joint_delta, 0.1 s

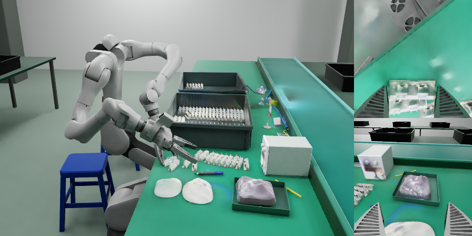R joints -106 -23 52 -136 15 -67 45, 472 -491 194, 86 7 -50, 9 -100 1, 119. L joints -10 -5 121 -113 38 5 -58, 331 -217 22, 36 -30 -88, 64 77 0, 91. Camera 534 -1766 818, -10 93 -34, 99 10 0

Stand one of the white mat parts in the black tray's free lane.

L487507487487489495495495
